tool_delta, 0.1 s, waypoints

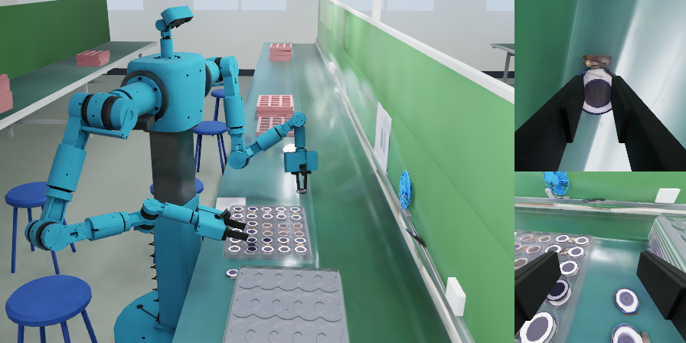R -47 770 1552, 93 34 12, 13 0 -99, 68. L 196 872 2199, 5 98 -20, -98 1 -21, 23. Camera 900, 0 34 94, 100 0 0

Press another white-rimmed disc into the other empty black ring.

R498502499500500501499 L500499501499500500499
